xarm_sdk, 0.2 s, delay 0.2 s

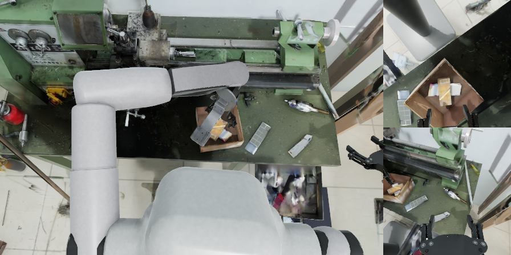R 261 -431 254, 76 30 -58, 38 -93 1, 70. L 374 -47 116, 0 1 -100, 54 84 1, 70. Camera 61 39 971, 31 1 -95, 4 -100 0
right.set_servo_cartesian([260.8, -430.9, 253.7, 178.5, -54.8, 23.5])
right.set_gripper_position(850)
left.set_servo_cartesian([374.1, -47.0, 115.8, 179.7, -0.1, 147.2])
left.set_gripper_position(850)

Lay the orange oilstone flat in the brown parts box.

left.set_servo_cartesian([366.2, -45.7, 83.3, 179.8, -0.1, 147.4])
left.set_gripper_position(595)
